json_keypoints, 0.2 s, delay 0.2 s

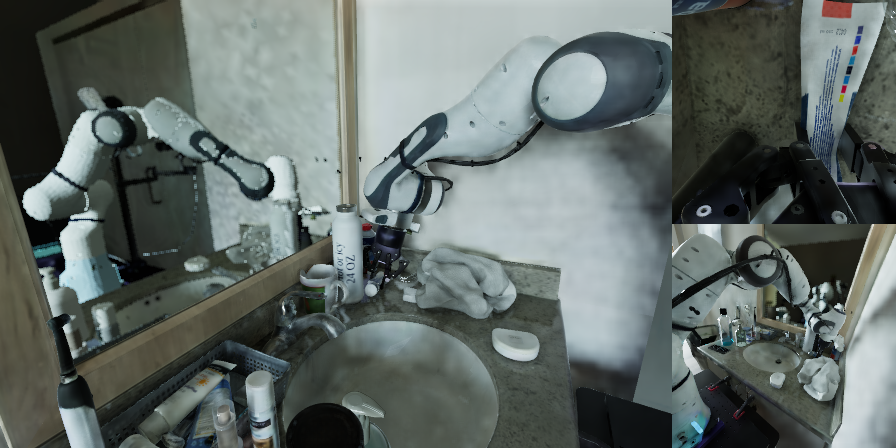R 653 -288 23, 21 15 -97, -97 -12 -23, 30. Camera 288 454 414, 54 -80 -26, -84 -55 -4
{"arm": {"points": [628.5, -305.7, 138.7, 677.6, -284.8, 28.4, 629.2, -290.8, 17.1]}}

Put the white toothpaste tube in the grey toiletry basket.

{"arm": {"points": [600.4, -290.3, 235.9, 632.9, -271.1, 121.6, 613.2, -273.7, 117.4]}}
